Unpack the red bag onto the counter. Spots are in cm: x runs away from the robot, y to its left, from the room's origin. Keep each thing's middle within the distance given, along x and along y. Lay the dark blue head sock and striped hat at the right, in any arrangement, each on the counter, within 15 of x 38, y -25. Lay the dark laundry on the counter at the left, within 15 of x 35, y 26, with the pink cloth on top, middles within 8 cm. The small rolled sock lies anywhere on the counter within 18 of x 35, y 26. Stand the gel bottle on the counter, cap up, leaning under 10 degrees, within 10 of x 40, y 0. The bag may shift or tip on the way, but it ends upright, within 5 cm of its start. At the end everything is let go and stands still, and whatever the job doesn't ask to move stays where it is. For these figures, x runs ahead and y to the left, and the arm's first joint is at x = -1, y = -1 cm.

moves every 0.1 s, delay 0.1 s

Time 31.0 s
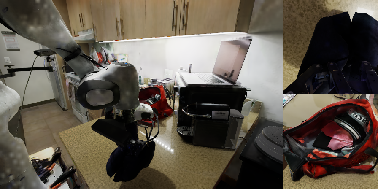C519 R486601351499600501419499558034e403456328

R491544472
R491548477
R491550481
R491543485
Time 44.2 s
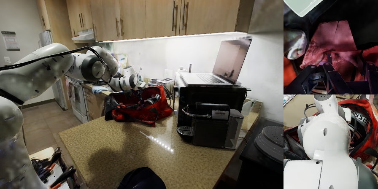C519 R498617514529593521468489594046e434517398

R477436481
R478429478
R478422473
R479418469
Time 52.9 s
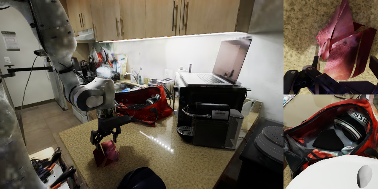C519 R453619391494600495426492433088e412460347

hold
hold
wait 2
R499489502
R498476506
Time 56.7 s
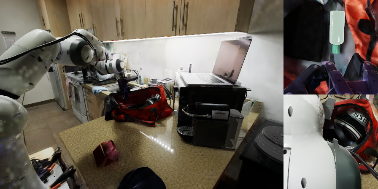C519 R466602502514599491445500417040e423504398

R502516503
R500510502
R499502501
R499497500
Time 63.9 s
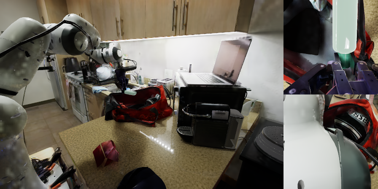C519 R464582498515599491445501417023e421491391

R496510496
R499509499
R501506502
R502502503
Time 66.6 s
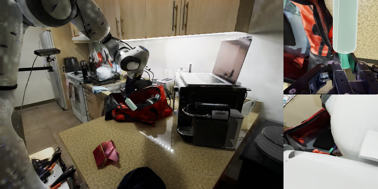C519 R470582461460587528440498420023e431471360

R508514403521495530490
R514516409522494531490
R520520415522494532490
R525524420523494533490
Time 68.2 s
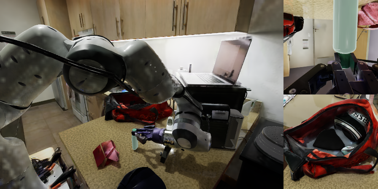C519 R486604402413517547452500412023e471507337

R496506498
R496505498
R496504498
R496503499
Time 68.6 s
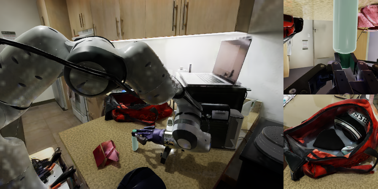C519 R486605402413517546453500412023e471508336

R496502499
R496501499
R496500499
R496499500
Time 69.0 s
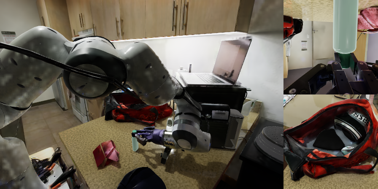C519 R486606402413518546453501412023e472508335

R497499500
R498499500
R499498500
R500498499
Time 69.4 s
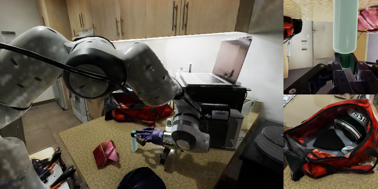C519 R485606402413518546453500412023e472508335

R500498499
R500498499
R500498499
R500498500
R500498500
R500498500
R500498500
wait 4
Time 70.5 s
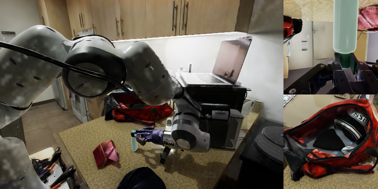C519 R485605401413518546453500412023e471507335

hold
hold
R500500500500500500540
R500500500500500500540
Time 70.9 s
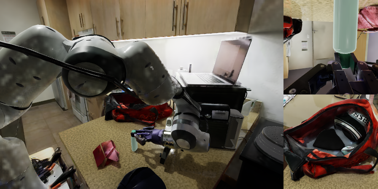C519 R485605401413518546453500412023e471507335

R500500500500500500540
R500500500500500500539
R500500500500500500526
R500500500500500500512
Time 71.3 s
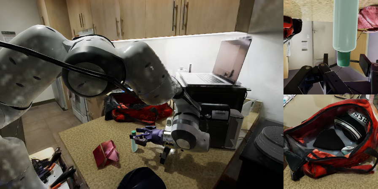C519 R485605401413518546453500412064e471507335

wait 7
R502487499
R505473497
R507455498
R509440500
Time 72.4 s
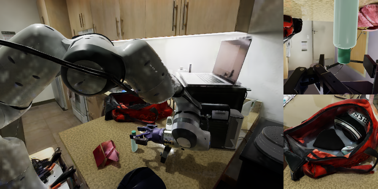C519 R486603401413519546453500411071e470505335

R507443510493506496500
R503452519485511491500e463440499
R497466530478514487505e451432506
R492475538474516484505
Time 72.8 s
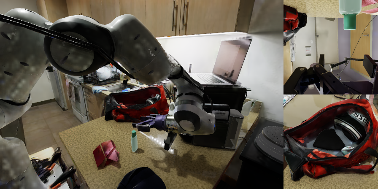C519 R490589404417528548449494414071e464494336

R488479542473517483508
R488482543472517482500
R489483543472518482512
R491483542473518482510
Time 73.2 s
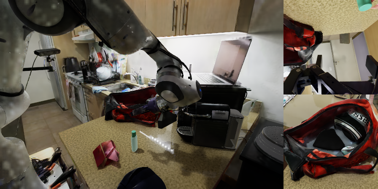C519 R489583416432556548434482427079e448476340

R494484542473518482509
R496486541473517482500
R499489540472517482500
R502490541472516482500
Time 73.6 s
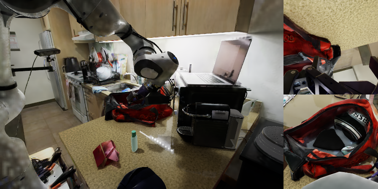C519 R487578430454580539418478448088e432466346

R505492545477519485500
R508492550482521486500
R514493560493526490500
R519494567501530492500
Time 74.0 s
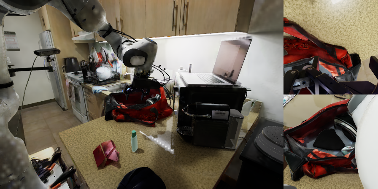C519 R486576442476594525406483472088e424464350

R524498573507532493500
R528504576509533494500
R529510579510533494500
R530514583510533495500
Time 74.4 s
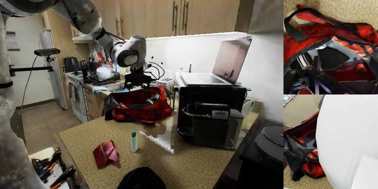C519 R490573461496593536400493505088e423465355

R531515585510533495500
R533515587511534495500
R534515588511534494500
R534515588511534494500
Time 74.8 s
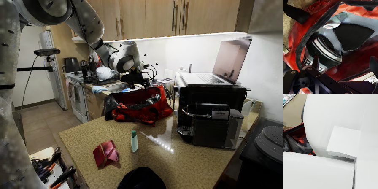C519 R496574481517588544408497540088e425471365

R534516588510533493500
R535517588510533492500
R537522583508529491500
R538528577506525490500
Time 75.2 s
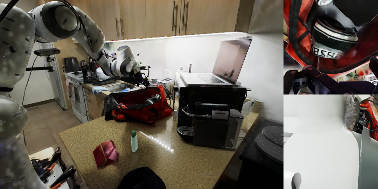C519 R502575501536582544429493571088e421482383

R541540562503515491500
R543550549500507493500
R538547535498502495500
R532541525498501497500
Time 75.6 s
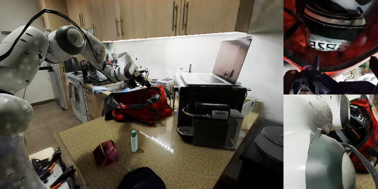C519 R511582516548577541442493581088e419499397

R520528519
R509518516
R501513515
R497512513
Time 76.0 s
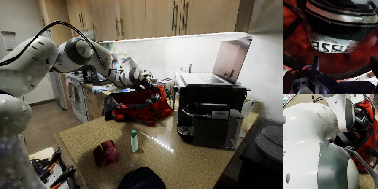C519 R518588518551576541443495582088e423508400

R497514511
R497516510
R498513511
R499507513
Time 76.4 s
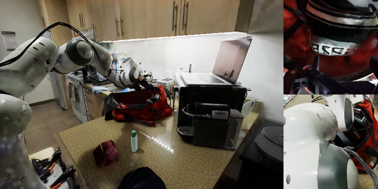C519 R518590518550578538443496582088e424510401

R500499512
R501492510
R501489506
R501490502
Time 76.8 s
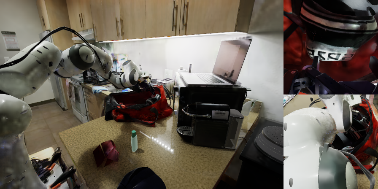C519 R517593521550577539443496582088e424514402

R500494499
R499498498
R498500497
R497500497
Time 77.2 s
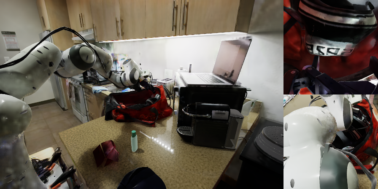C519 R518591522550577540443495582088e425514402

R497500497
R498500497
R498500497
R498500497
R498500497
R498500497
R498499497
R498499498
R498498498
R499499499
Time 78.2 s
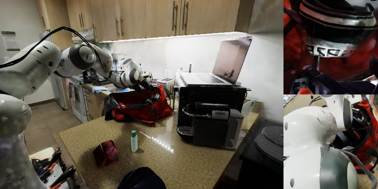C519 R518591521550577540443495582088e425514402

hold
hold
hold
hold
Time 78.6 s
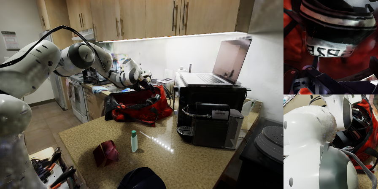C519 R517591521550577539443495582088e424513402

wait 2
R503511502
R505523503
R507537504
R510548507
R511546509
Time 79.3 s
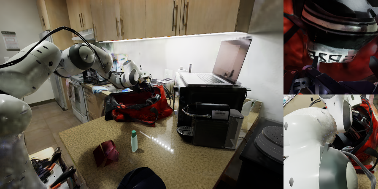C519 R517596520549578538443497582088e425515402

R512540512503499498500
R511531514504499498500
R510525514504500498500
R508522514504500499500
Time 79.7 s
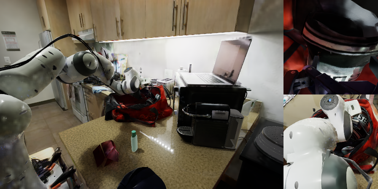C519 R518608519549579537442498582088e426522403

R507522514504500499500
R507521513504500499500
R507521512504500499500
R506518511504500499500
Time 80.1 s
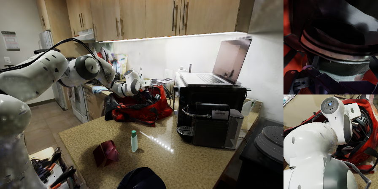C519 R518612520549579537442498582088e427526404

R505517510504500499500
R505516509503501499460
R504516509503501499460
R504516508503501500460
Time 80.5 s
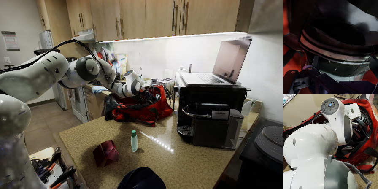C519 R519611520550578538442497581080e427527404

R502520506502501500460
R501524505502501501460
R500525505502501501460
R500525504502501501460
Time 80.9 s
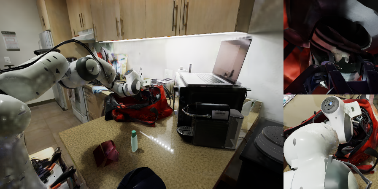C519 R520610521550577539442497581040e428527404

R500525504502501501460
R500524504502501501460
R500524504
R500524504
R500524504
R500524504
R499514504
R497504504
R493493503
